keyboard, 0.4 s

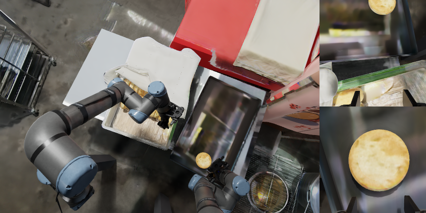R 307 1297 -82, -18 97 19, 73 0 69, 63. L 57 1153 165, 22 91 -34, -54 -18 -82, 58. Camera 1346, 0 98 22, 100 0 0

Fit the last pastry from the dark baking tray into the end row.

R> x1 L> d40 r8 s52 k9 q13 j7
